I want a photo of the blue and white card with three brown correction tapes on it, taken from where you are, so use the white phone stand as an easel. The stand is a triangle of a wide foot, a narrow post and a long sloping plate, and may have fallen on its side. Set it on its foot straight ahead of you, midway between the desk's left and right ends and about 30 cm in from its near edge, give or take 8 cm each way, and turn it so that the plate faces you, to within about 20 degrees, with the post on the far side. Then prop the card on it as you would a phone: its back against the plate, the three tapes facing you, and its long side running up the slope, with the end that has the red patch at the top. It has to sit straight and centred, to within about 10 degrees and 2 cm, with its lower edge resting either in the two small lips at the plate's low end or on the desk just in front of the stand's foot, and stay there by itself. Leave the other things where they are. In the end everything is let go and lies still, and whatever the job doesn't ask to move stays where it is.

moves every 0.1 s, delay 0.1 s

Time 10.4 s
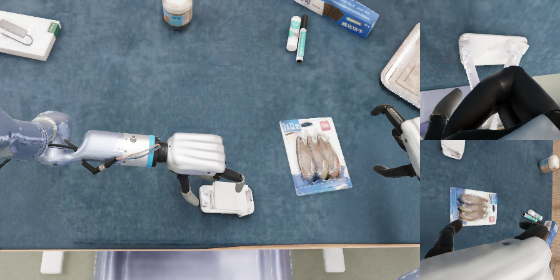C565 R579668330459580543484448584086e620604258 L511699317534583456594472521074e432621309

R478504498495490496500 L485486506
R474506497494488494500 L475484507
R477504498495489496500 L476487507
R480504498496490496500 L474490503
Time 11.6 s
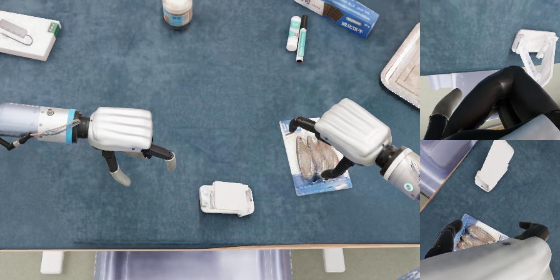C565 R551674328465593505438472573086e614589278 L478685321535583456594472521074e416611306

R478504498494487494500 L469491499
R474505499494485493500 L467489499
R483503500497490495500 L477492500
R484504499496489495500 L483491499
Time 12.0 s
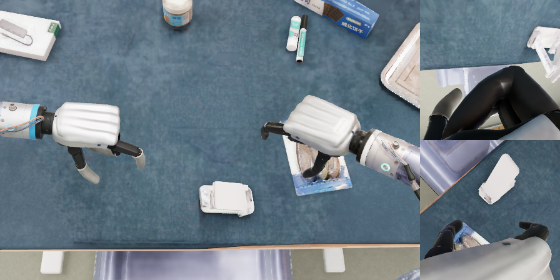C565 R542675327472596492424483563086e608584286 L465682321535583456594472521074e411610303

R478506498493485493500 L481486499
R472505500494482492500 L486491500
R472506498494483492500 L496498500
R473508498494483492500
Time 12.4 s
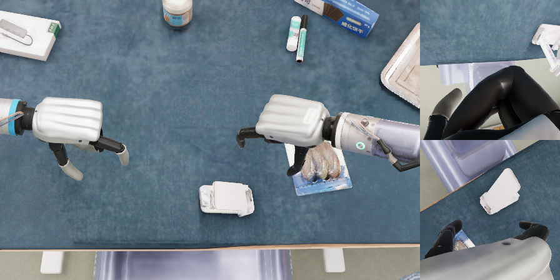C565 R532677326483596477412496547086e598579296 L460678321535583456594472521074e409609302

R474508498494482492500
R475509498495482492500
R475509498494482493500
R476509497494482493500
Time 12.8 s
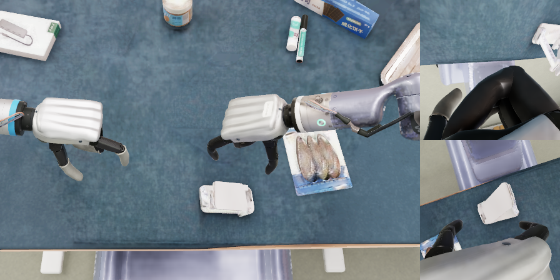C565 R522680325500594465404509525086e582578306 L460678320535583456594472521074e409609302

R477510497494481492500
R478511495494481493500
R480513495495482493500
R488509496497489496500
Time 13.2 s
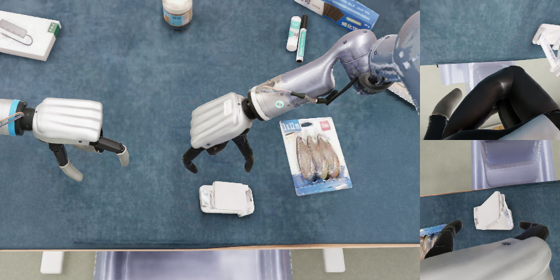C565 R513683323519589458402521500086e564583312 L460678321535583456594472521074e409609302

R491509496497490497500
R493510495496490496500
R492511495496490496500
R496507496498494497500
